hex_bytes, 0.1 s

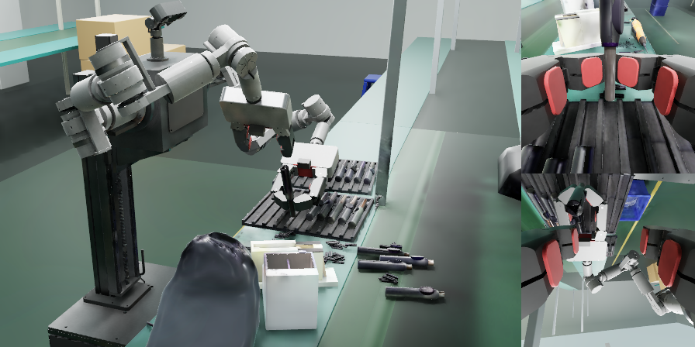R 18 549 1733, 12 69 72, -97 -7 23, 106. L 93 758 1774, -32 39 -86, -93 5 37, 2. Camera 852, 0 34 94, 100 0 0

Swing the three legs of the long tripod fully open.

7F47FA7F7800800800001800800800800800800FFF
